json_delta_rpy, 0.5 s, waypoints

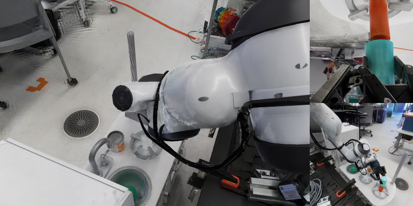R 583 -174 143, -4 -76 -64, 100 -3 -2, 43. Camera 345 430 813, 27 -60 -75, -91 -41 0

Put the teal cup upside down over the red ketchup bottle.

{"arm": {"position": {"x": 2.8, "y": 0.4, "z": -5.1}, "rotation": {"roll": 0.8, "pitch": -0.7, "yaw": 0.2}, "grip": 0.04}}
